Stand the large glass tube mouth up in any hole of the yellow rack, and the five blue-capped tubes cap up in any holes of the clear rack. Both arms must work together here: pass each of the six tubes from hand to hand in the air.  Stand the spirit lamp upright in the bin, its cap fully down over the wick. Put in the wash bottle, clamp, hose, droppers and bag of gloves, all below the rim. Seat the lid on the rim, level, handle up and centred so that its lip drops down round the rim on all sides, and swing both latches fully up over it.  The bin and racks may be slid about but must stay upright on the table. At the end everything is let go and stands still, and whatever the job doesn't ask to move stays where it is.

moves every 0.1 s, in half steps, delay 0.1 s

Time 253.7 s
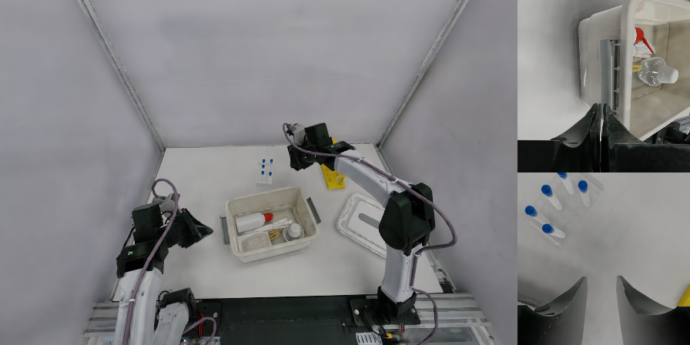C551 R530663391459568561581497558025 L456660321539561569572433518000

R536532458492490494500
R536526460494490494500
R539532454492488494500
R549546439488486491500
R536536458490490493500
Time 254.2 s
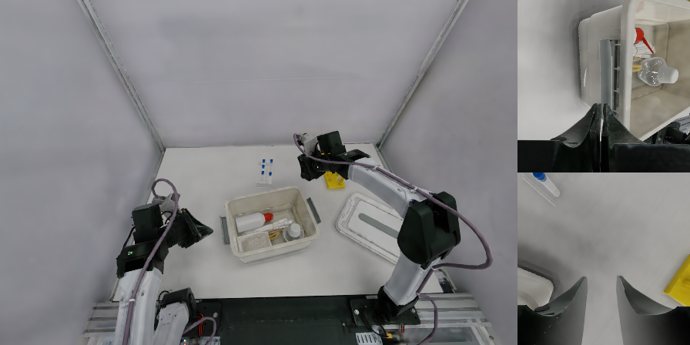C551 R539665382460572557579496561025 L456660321539561569572433518000

R536534458490490493500
R539538452488488493500
R552550435484486491500
R541542450486488491500
R539540450488488491500
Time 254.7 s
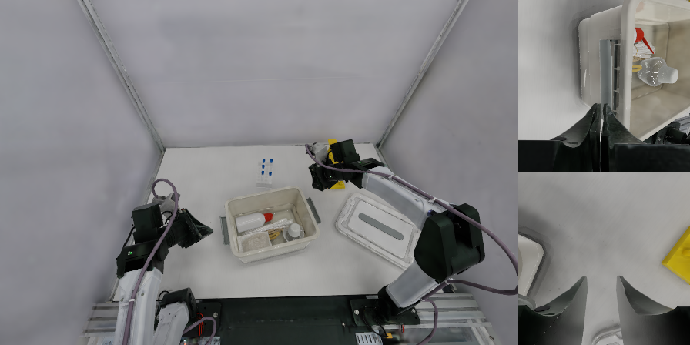C551 R549669372460575552577496564025 L456660321539561569572433518000

R539544446486486491500
R550554431482486491500
R541544450484490493500
R539542448486488493500
R539544444484486493500
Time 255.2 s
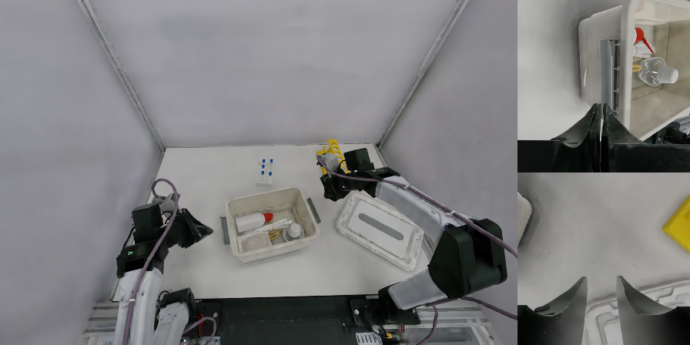C551 R560672363462579548574494567025 L456660321539561569572433518000

R552554429482486491500
R539546444484488493500
R537544444484488493500
R537546440482486495500
R550552427478486493500
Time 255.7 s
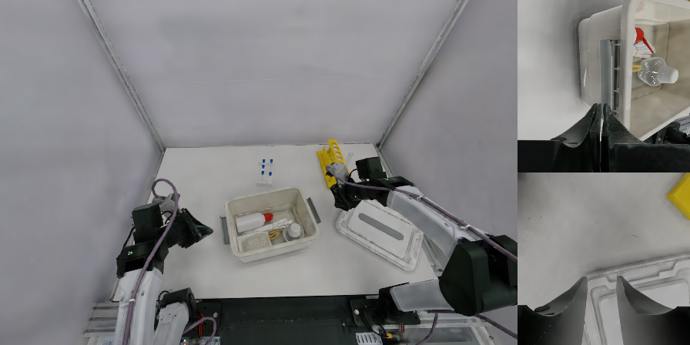C551 R569675354464582544571493570025 L456660321539561569572433518000

R539546440480488495500
R538544438480486495500
R538544436480484495500
R550550423478484495500
R536544436480486497500
